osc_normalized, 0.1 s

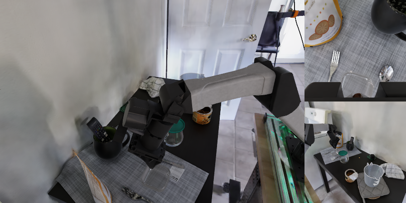R 461 249 89, 38 11 -92, 26 -97 0, 14. Camera 317 551 558, 34 -75 -57, -92 -39 -3

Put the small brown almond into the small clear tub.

[-0.003, 0.004, -0.030, 0.000, 0.000, 0.000, 0.79]
